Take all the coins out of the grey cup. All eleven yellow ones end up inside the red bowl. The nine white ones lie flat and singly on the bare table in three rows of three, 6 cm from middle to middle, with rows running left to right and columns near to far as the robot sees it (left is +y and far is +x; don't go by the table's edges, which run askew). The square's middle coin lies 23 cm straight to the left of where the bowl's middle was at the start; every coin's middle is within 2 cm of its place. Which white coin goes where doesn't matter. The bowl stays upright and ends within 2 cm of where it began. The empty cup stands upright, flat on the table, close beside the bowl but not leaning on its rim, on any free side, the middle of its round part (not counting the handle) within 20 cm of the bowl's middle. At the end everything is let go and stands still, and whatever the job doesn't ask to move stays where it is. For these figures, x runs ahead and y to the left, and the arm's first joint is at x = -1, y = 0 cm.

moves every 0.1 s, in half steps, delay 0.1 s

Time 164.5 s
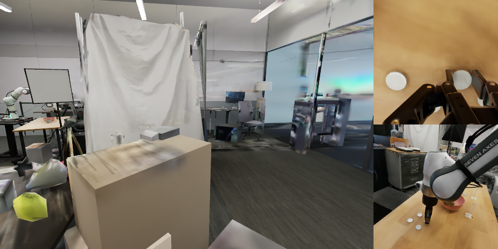C512 R000648999499600501429499571027e000514999

R509506497
R506504497497500500514
R506504497497500500514
R506502497497500500514
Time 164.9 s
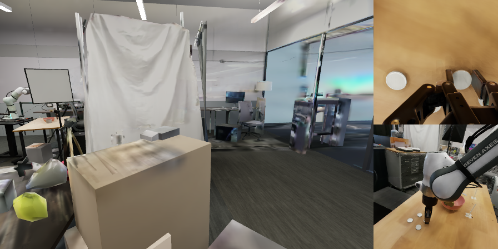C512 R000648999499600501429499571030e000515999

R506500497499500499507
R503470497
R499440499
R453426509
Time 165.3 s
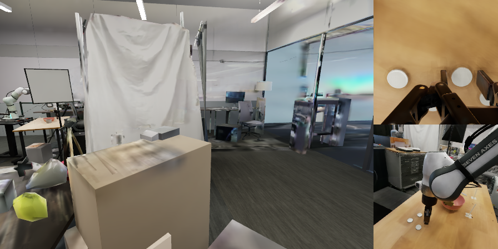C512 R000647999499600501429499571040e000514999

R406418517
R355438527
R321456532
R305472533499504499505
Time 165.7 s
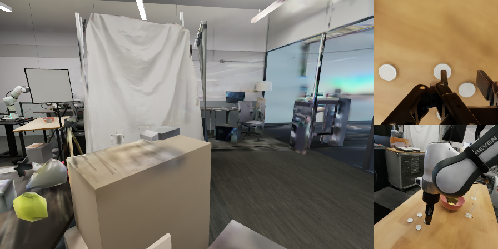C512 R000640999499600500428499569040e000506999

R298480532499506499505
R301482526500506497505
R308484525499506496500
R348502515499506496500
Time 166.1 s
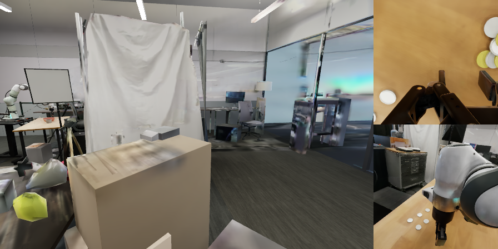C512 R000640999497600500428498569046e000495999

R387520506500506494500
R432522495500504494500
R465518489500504494500
R483512488499504496500
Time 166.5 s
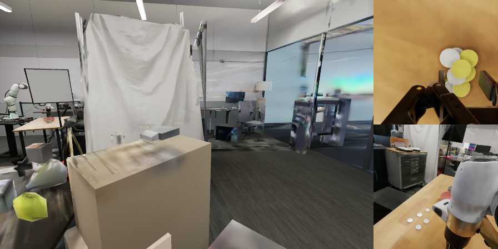C512 R000644999497600500428498569046e000492999

R493510493499504496500
R496510496500504494500
R494512497500502494500
R494508497500502494500
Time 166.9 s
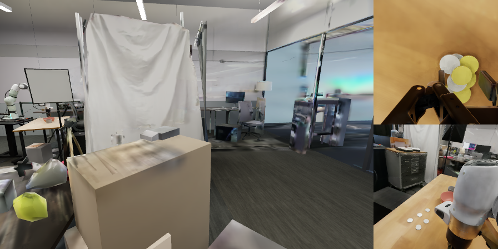C512 R000645999497600500428498570046e000492999

R494504497499502496500
R494502497499502496500
R496500498497502494500
R496500498497502494500
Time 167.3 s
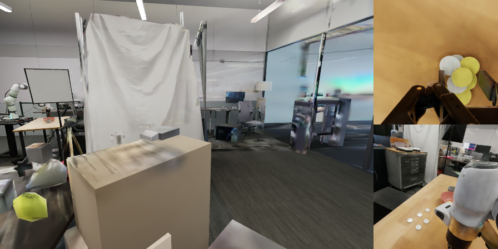C512 R000646999497600500429498570046e000492999

R494500497
R493498498
R496498498
R499496499
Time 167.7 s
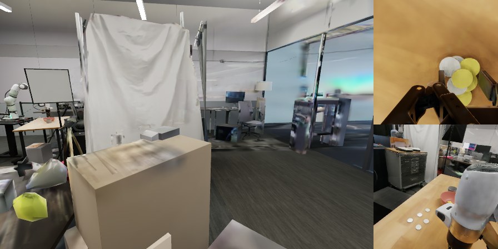C512 R000647999499600500429500570046e000492999

R499494499
R499494499
R499494499
R499494499
R499496499500500500460
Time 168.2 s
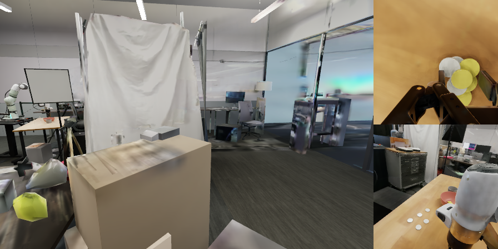C512 R000647999500600499429500571046e000492999

R499498499500500500460
R499498499500500500460
R500500500500500500466
R501472499500500500474
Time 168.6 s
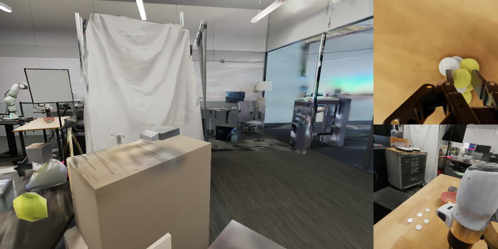C512 R000646999500600499429500571027e000492999

R504444496501500501474
R528428463501500501474
R550420428
R570428397
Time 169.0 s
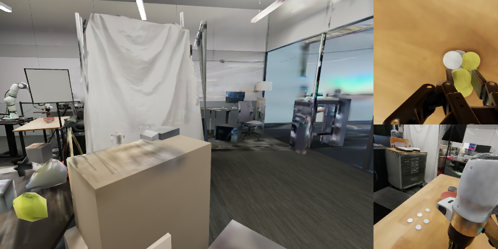C512 R000640999501600499430501571027e000489999

R581440382
R572456401503496506490
R561470425503496506490
R536484466504496507490
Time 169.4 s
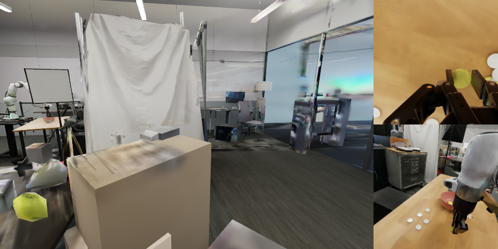C512 R000630999502600498431503572027e000485999

R517496492504496507490
R507500507506496506490
R503504511506496506490
R503504511506496506490
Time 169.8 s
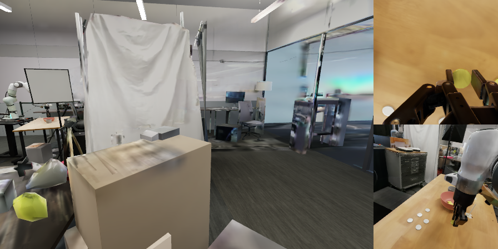C512 R000628999502600498431503572027e000485999

R503504511506496506490
R504504510504496504490
R504504507503496503490
R504506504
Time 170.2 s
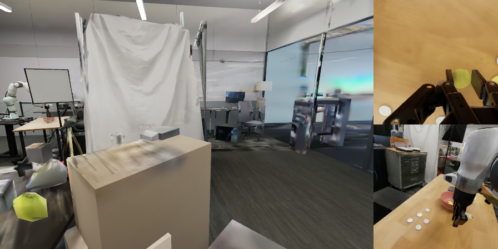C512 R000628999501600499430501571027e000485999

R504508502
R504508499
R501504499
hold
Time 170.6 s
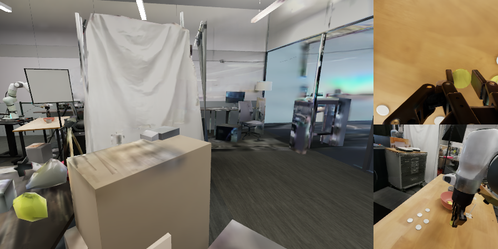C512 R000629999500600500429500570027e000486999

hold
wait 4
R522494474500496500490
R542488449500494500490
R574482410500488500490
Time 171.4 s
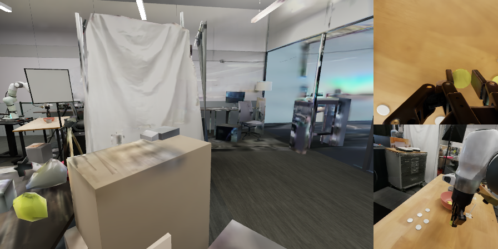C512 R000629999500600500428500570027e000486999

R596480384500484500490
R612482368500482503490
R619484367500480503490
R622488370500480503490
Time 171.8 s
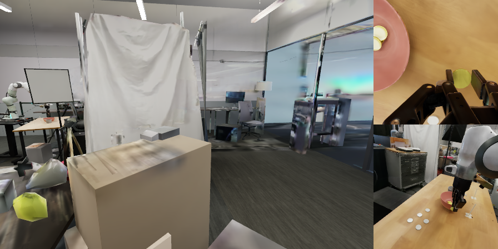C512 R000624999500600500423500564027e000488999

R623490374501480501490
R618514383501480501490
R613536390499480501490
R581584426499486501490
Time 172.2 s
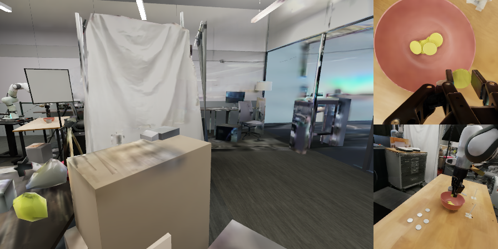C512 R000621999500600500417500556027e000494999

R553622460499492501490
R530630488
R521620499
R520578498
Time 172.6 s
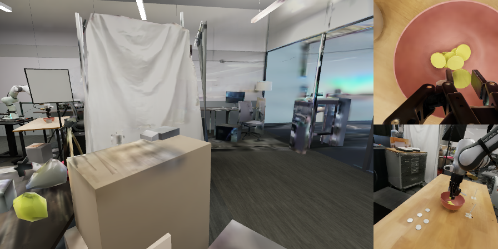C512 R000635999498600501415498553027e000504999

R518540496
R520512495496498496514
R517500495496498496514
R511500495496498496514
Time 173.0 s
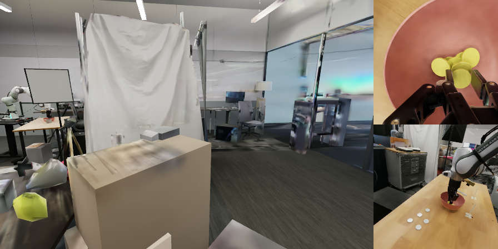C512 R000642999498600502415498553030e000510999

R509502495496498498507
R506472494
R503440494
R486400511497494500500
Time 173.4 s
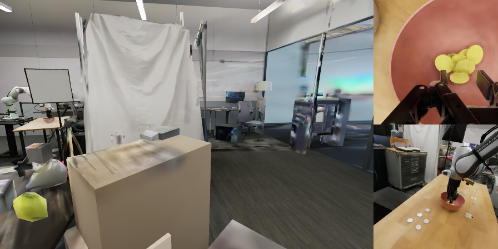C512 R000641999500600501415499552040e000509999

R461368529497490503500
R419394566497482503500
R380434600498474504500
R351480619498472507500
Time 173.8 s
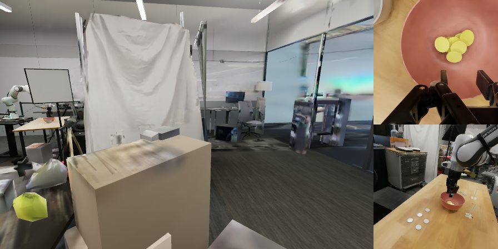C512 R000627999501600501412501548040e000502999

R343506625498472507500
R346514619498478507500
R350514615498484507500
R354510611500490508500
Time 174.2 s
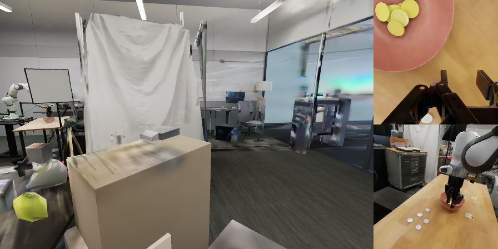C512 R000628999496600502406496535040e000493999

R357506611500494508500
R360506614500496508505
R361506615501496507505
R371522609501498507505
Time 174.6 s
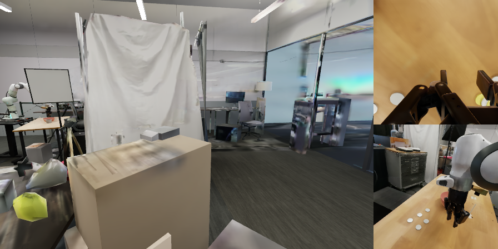C512 R000632999490599503404490527043e000490999

R380538600501498507500
R413558566
R444572537
R471562513501506501500
